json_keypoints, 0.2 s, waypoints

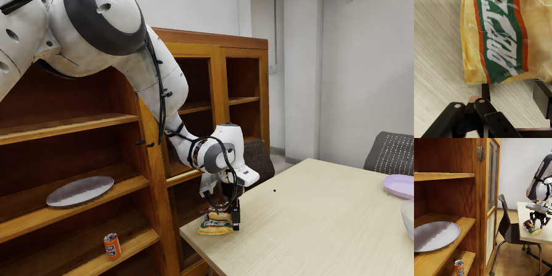R 586 -206 10, 0 0 -100, 96 28 0, 51. Camera -13 -340 466, 92 32 -23, 30 -95 -10
{"arm": {"points": [586.7, -206.3, 130.3, 552.4, -215.6, 10.4, 620.2, -196.0, 10.2]}}

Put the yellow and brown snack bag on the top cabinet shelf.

{"arm": {"points": [572.1, -161.4, 134.3, 539.7, -176.3, 14.4, 602.5, -145.1, 14.1]}}
